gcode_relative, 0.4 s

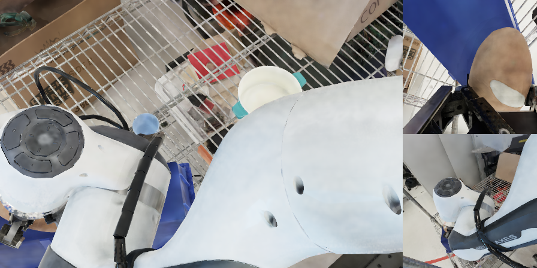R 674 406 159, 30 21 -93, -55 84 1, 55. Camera 340 332 864, 35 -26 -90, -60 -80 0

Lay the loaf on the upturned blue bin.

G91 G1 X-0.7 Y0.2 Z-0.8 A0.0 B0.0 C0.0 S15.0
